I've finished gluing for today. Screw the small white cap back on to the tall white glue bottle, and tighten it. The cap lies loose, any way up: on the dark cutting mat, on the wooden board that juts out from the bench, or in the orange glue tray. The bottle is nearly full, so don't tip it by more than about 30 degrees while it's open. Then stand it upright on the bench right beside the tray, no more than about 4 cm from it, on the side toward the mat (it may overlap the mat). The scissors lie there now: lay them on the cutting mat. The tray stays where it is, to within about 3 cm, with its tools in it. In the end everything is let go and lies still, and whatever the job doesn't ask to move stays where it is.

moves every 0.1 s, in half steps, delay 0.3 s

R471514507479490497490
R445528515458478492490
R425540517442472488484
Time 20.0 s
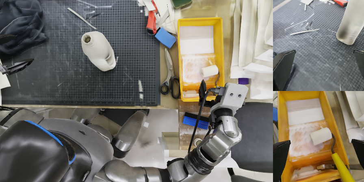C587 R554643258510564577599502485080e524622194 L411624282563561549563497422082e372619232

R421552512435472488489
R421556507433474490485
R422560506433474490489
R424568505444480492490
R427574506457486493495
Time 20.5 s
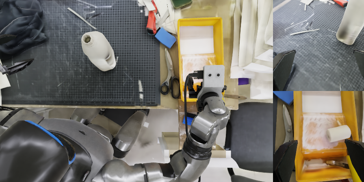C587 R539647263503585553600492506059e524618203 L411624282563561549563497422082e372619232

R425578510475494495500
R426574518489500495500
R447546511
R471518507
hold
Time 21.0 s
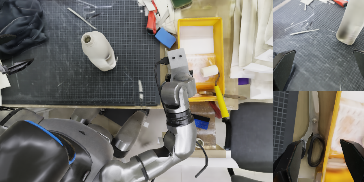C587 R521664267504596528598491520050e520619217 L411624282563561549563497422082e372619232

hold
R497498502
R497496502
R497496502
R498498501
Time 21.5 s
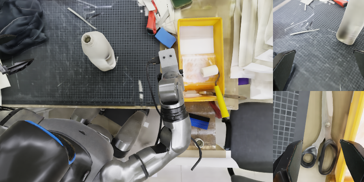C587 R519666267504596527598491519050e519621218 L411624282563561549563497422082e372619232

R499498503
hold
hold
hold
hold
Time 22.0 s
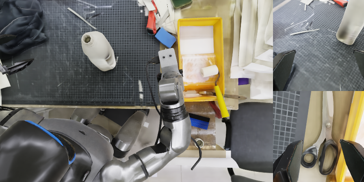C587 R519665267504596528598491519050e519621218 L411624282563561549563497422082e372619232

R505524504
R509544511
R514556514
R518558512
R516548509
R512540507499502498500
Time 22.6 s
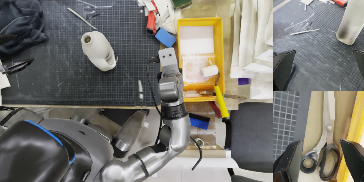C587 R520672269502596528598492519050e518622219 L411624282563561549563497422082e372619232

R511530502
R500500500500500500500
R500500500
R501494497
R500496500
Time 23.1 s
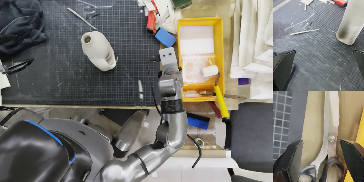C587 R520677271501596528598493519049e517624220 L411624282563561549563497422082e372619232

hold
R503498498
R503500498
R503500498
hold
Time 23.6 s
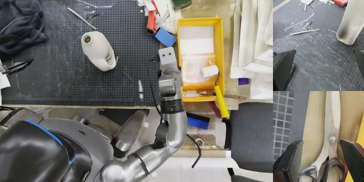C587 R520676271501596529598493520049e517624220 L411624282563561549563497422082e372619232

hold
hold
R503500515499508498469
R504500531499516496469
R506502542498524494500
R512502540499526491516
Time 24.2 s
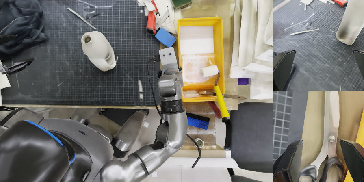C587 R520676272502596528598493518029e515624222 L411624282563561549563497422082e372619232

R513506527498520494523
R512508518499514496515
R509510511501506497500
R503512508
R503508493500496500500
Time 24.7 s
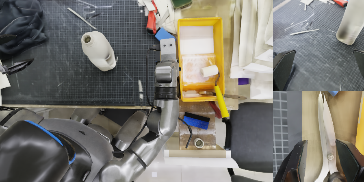C587 R520678278508596527600491504041e510624228 L411624282563561549563497422082e372619232

R497506478498492501500
R498500479499492498500
R494498480498492501500
R493500483499494503500
R495500482499494503500
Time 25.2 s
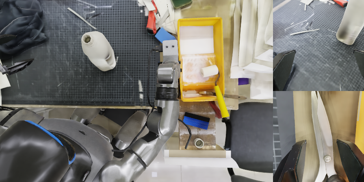C587 R522679276508596527599491504041e511625227 L411624282563561549563497422082e372619232

R491500489499494503500
R492500488
R494500487501496502500
R497498485501496502500e517492482
R496500483499494503500e518490483
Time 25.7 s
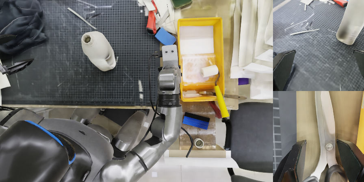C587 R521679273506596527599492507041e514626223 L411624282563561549563497422082e372619232

R492502488499494503500
R491502497
R493502500
R497502499498498501460
R497502499498500501460
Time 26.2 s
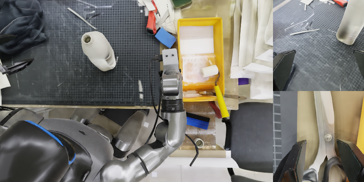C587 R521679270504596527599493510041e516625220 L411624282563561549563497422082e372619232

R497502499498500501463
R497502499500500500463
R497502499500500500464
hold
hold
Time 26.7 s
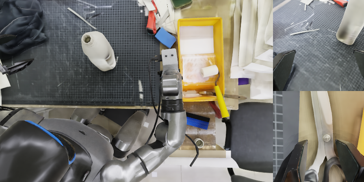C587 R521679270504596527599493510037e516625220 L411624282563561549563497422082e372619232

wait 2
R484484498
R473464499498498501490
R460458491499482503490
R461460485502466499490
R459472475503446498490
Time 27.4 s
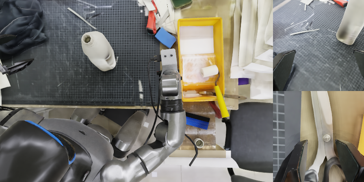C587 R517677269503597526599494511037e517625219 L411624282563561549563497422082e372619232

R453488462501432497490
R447494461502424499490
R444494463503422501490e524452472
R434496467502426499490e514462486
R424500469502430499490
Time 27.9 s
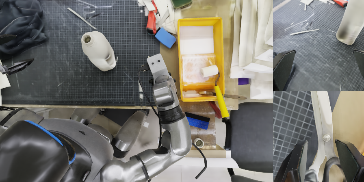C587 R508672261491596525586495551037e521620215 L411624282563561549563497422082e372619232

R402502479500436500490
R397500490502444499490
R391502498502452499490
R402504501503460498490
R433512504504474495490
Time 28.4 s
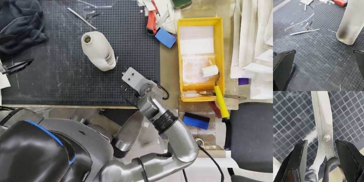C587 R490672256479596518554496584037e521617216 L411624282563561549563497422082e372619232

R457518504502482496490
R486524507504494495490
R501528509
R504518509
R504508509
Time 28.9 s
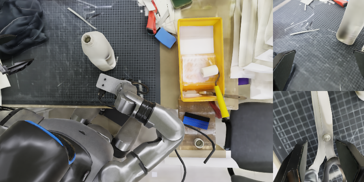C587 R474675255476596513535496594037e515621225 L411624282563561549563497422082e372619232

R502500511504500499514
R503500508503500501513
R503500508503500501512
R504500507
R503500505
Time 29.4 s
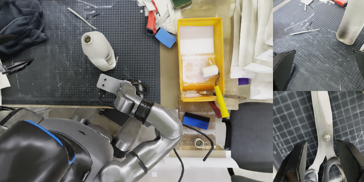C587 R474678255476596514535495594048e514622225 L411624282563561549563497422082e372619232

hold
hold
hold
hold
R512464492
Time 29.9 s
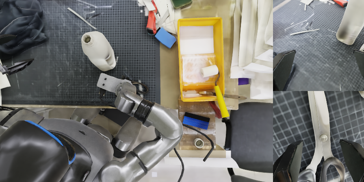C587 R474678256477596515535494593049e515620224 L411624282563561549563497422082e372619232

R523428484499500498500
R553420457492506491500
R572436435486512486500
R596456414478518478500
R604466407476520475500
R609474403475520473500
R610480402475520473500e514426413
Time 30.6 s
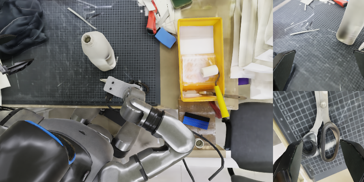C587 R489665248488599511542495591049e521610216 L411624282563561549563497422082e372619232

R610488405475518473500e503434411
R609498403473518477500
R607508402473518477500
R611510404474518476500
R612512408476518475500
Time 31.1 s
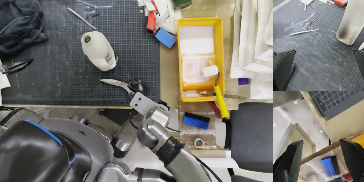C587 R514658228509599496556499583049e525597198 L411624282563561549563497422082e372619232

R614510412476518475500
R615512409476518475500
R616510408476518475500
R578508436483512482500
R538504467492506491500
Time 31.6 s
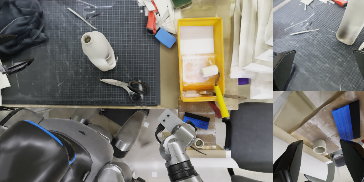C587 R538660210525594478566500575049e522594185 L411624282563561549563497422082e372619232

R509502489
R503502491
R503502491
R503502491
R504502492
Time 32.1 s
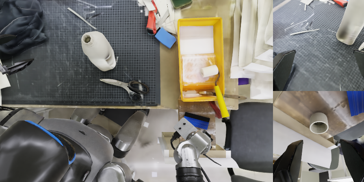C587 R547660203530591471569500572049e522594183 L411624282563561549563497422082e372619232

R502502496
hold
hold
hold
hold
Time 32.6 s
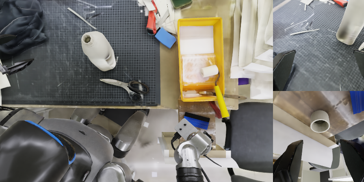C587 R548661202530591470570500571049e522594183 L411624282563561549563497422082e372619232

R504524495
R508548490
R508554490
R506544494
R504530495
R501526494
R501516497
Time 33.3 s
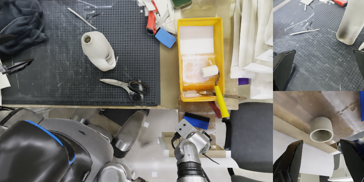C587 R549669201531590470570500572049e523596185 L411624282563561549563497422082e372619232

R499508498
R499502498500502500460
R496502498499502503460
R496502498499502503464
R496502498499502503469
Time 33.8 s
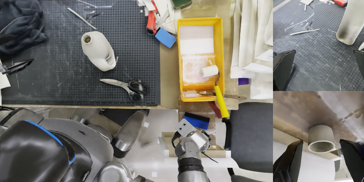C587 R550672200531590471570499572036e524598187 L411624282563561549563497422082e372619232

R496500498498502501469
R497500499498500501469
R494470502501500502490
R492438506
R468436531514502507490
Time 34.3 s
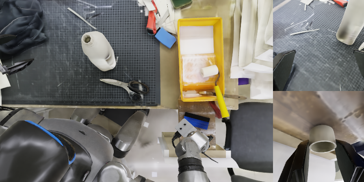C587 R550672200531590470570499571031e524597186 L411624282563561549563497422082e372619232

R441452556524504515490
R410474584537508523490
R393482596543512529490
R386488603547512531490
R385488606549512530490
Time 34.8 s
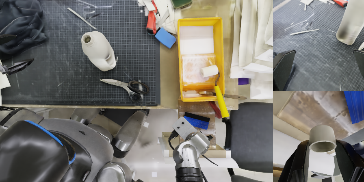C587 R538661210519597484574497567031e522594184 L411624282563561549563497422082e372619232

R394492607549514530490
R398494609550514532490
R412500617551514533490
R424502623554516534490
R441508631557516534490
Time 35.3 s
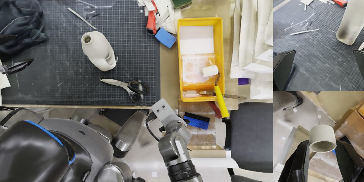C587 R517661229499599514580493559031e523594188 L411624282563561549563497422082e372619232

R451510636559518535490
R464514644561518534490e511572541
R472512649564518534490e504588543
R482506656568518529490
R490498661569518528490
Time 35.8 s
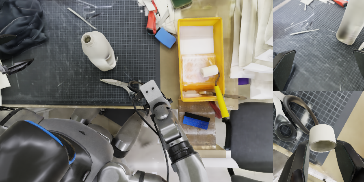C587 R501669256474582551589500545031e525605199 L411624282563561549563497422082e372619232

R500490608549512515490
R512480557528506506490
R514476522512502497490
R504480514509500499490
R502482513508500497490
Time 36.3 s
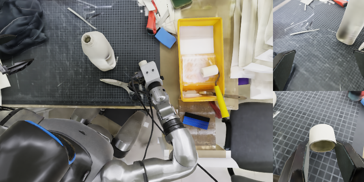C587 R498672277469558575593502537031e524620206 L411624282563561549563497422082e372619232

R502482513506500498490
R501486509
R499490506
R499494503
hold
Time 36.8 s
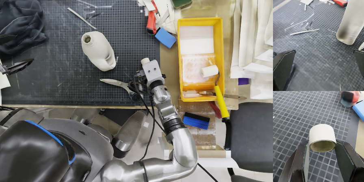C587 R499671278470556577593501537031e524620206 L411624282563561549563497422082e372619232

hold
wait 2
R500512500
R500526500
R502534499
R498534497
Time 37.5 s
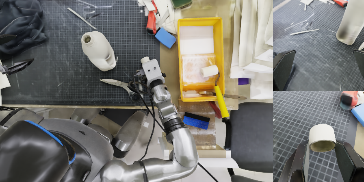C587 R499670279469556577593500537031e523620206 L411624282563561549563497422082e372619232

R498530497
R495526496
R497518495
R497512495
R495508496500498500519
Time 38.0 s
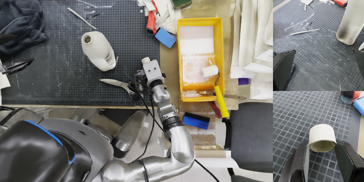C587 R499676279470556578593500536031e522623207 L411624282563561549563497422082e372619232

R495508496500498500519
R494506494498498501517
R494508494
R495506496
R496504498
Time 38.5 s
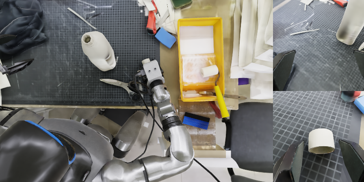C587 R499676279470555578593500536049e522624207 L411624282563561549563497422082e372619232

R498502497
R499498498477500491500
R500496500453500481500
R502494496435502474500
R502502489427504474500
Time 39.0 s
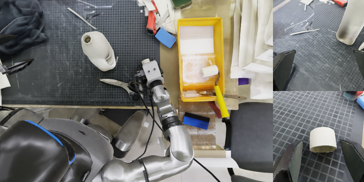C587 R498676280471561573593499538049e521621212 L411624282563561549563497422082e372619232

R502506484426504475500
R510502486425506473500
R511496488427506474500
R517494486428508471500
R523496487453510481500
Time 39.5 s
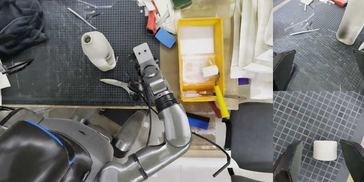C587 R496674280484591538591499541049e515612226 L411624282563561549563497422082e372619232

R534494494480512484500
R537492497497510492500
R518494502501504494500
R515494504
R514494503
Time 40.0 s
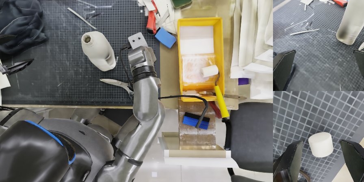C587 R497674278495600508592502538049e500608239 L411624282563561549563497422082e372619232

R512494504
R507496503
R504498502
hold
hold
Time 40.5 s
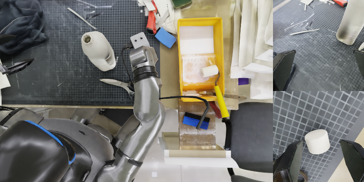C587 R499674278497600509593500537049e501608239 L411624282563561549563497422082e372619232

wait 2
R496508498500486500500
R495516496500474500500
R491524494498464501500
R492528491498462501500 Le496486483
R494522492498474501500 Le496486483
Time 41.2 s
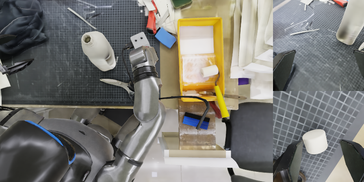C587 R499674278497600509590499543049e501608239 L411624282563561549563497422082e372619231

R493512493498486501500 L501496502
R498506494498498501460 L501494502
R498504494498500501460
R499504496498500501464
R498504497498500501470
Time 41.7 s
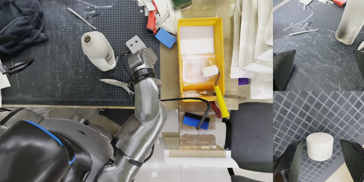C587 R498677278495600508582499557036e502609239 L411624282564560548562497422082e372617230

R498504497498500501470
R499504498500500500470
R493462500504496509490
R488418501508494516490
R472394504522484536490
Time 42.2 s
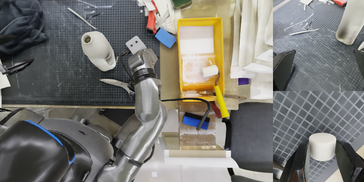C587 R498677277495600508582499557030e504606236 L411624282563561548562497422082e372617230

R452398508531474554490
R445402511538468564490 Le497486485
R437396518541466564490 Le498482482
R441394516542466563490 L531498503507520481500
R443392516543466565490 L560496508516538463500
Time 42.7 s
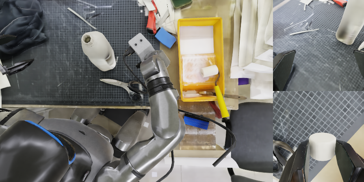C587 R496659278469593521575511565030e512600230 L411624282563561548563497422082e372618229

R448388516546466565490 L562506507514542459500
R450382519546468565490 L554512505509538467500
R455376518546470565490 L550512503508534473500
R455374516546470565490e497536509 L549512501508534473500
R456376513546470568490e489540519 L548512499508532473500
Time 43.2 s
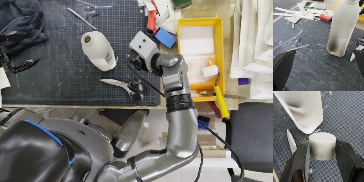C587 R485638280423556530548519586030e518602223 L421623283585538536541493409082e373624230

R460372512547472567490 L546510500508532473500
R460380512544476562490 L548510499509534470500
R458392509541478557490 L548510499509534470500
R443418509529484543490 L547512498507534471500
R435438510521490532490 L547512498508534473500
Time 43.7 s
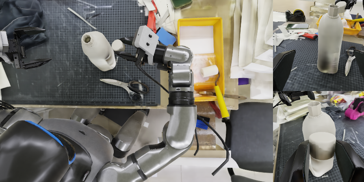C587 R476619282403512522524511597030e516608226 L430624285597518518519495402082e376630236

R416462511512494518490 L531510496505522482500
R404474511508496512490 L516510494500510493500
R437480506506498506490 L504506492
R468482499505498504490 L503502493
R492486498 L503500493
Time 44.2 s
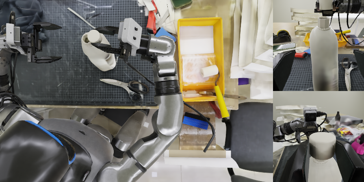C587 R459610285402491515515503599030e511612232 L438626286600500501501498400082e381636242

R493486497 L501500494
R496486498 L501498494
R496486498 L501496494
R496486498 L502498496
R496488498
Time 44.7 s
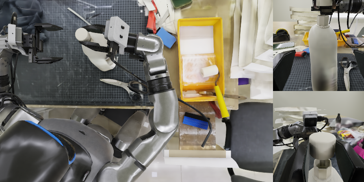C587 R457609285402490515515502599030e510612233 L438626285600500500500498400082e381636242

R497490499
R500494500
hold
hold
hold
